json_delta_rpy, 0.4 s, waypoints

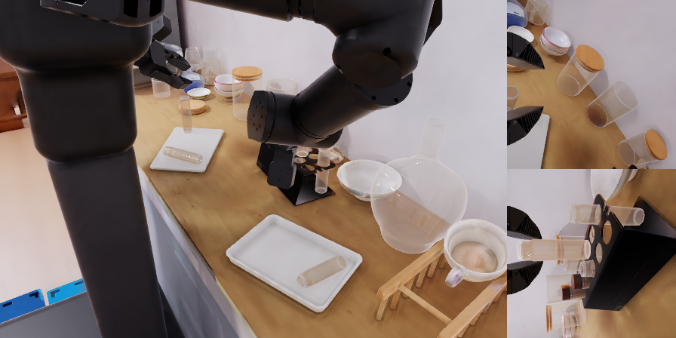R 433 -33 178, 68 59 -43, -66 75 1, 28. L 296 341 206, 82 14 -56, -24 -80 -56, 49. Camera -85 -708 580, 42 74 -53, 87 -49 0

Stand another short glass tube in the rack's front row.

{"right": {"rotation": {"roll": 0.0, "pitch": 0.0, "yaw": 0.1}, "grip": 0.16}, "left": {"position": {"x": -21.7, "y": 12.4, "z": -30.0}, "rotation": {"roll": -22.7, "pitch": 1.1, "yaw": 35.1}, "grip": 0.53}}
